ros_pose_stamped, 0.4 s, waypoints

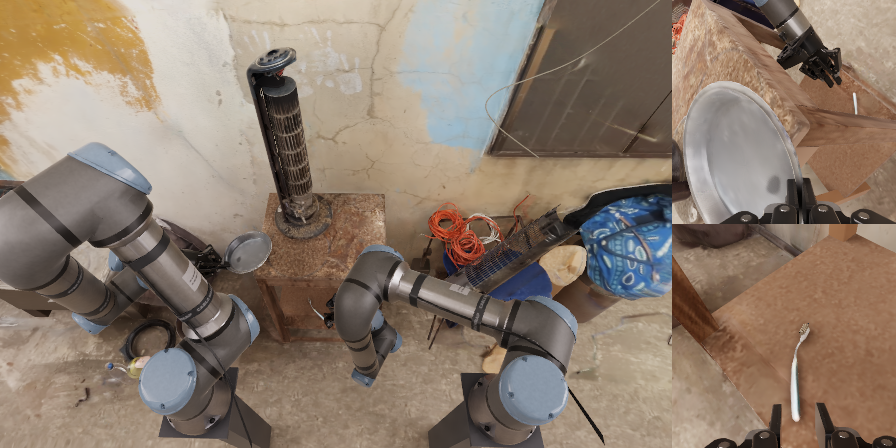R 418 81 -357, 37 51 -78, 74 -67 -9, 26. L 399 384 62, 30 -66 -69, -50 50 -71, 7. Camera -184 -5 1149, 56 4 -83, 3 -100 -3
right_pose: {position: {x: 0.4180, y: 0.0806, z: -0.3567}, orientation: {x: -0.867, y: -0.371, z: -0.284, w: 0.172}}
right_gripper: {position: 0.0262}
left_pose: {position: {x: 0.3988, y: 0.3841, z: 0.0622}, orientation: {x: -0.304, y: 0.866, z: -0.395, w: 0.037}}
left_gripper: {position: 0.0066}

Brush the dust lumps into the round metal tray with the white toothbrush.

right_pose: {position: {x: 0.4179, y: 0.0804, z: -0.3569}, orientation: {x: -0.867, y: -0.371, z: -0.284, w: 0.172}}
right_gripper: {position: 0.0257}
left_pose: {position: {x: 0.4329, y: 0.3096, z: 0.0377}, orientation: {x: -0.180, y: 0.924, z: -0.328, w: 0.074}}
left_gripper: {position: 0.0000}
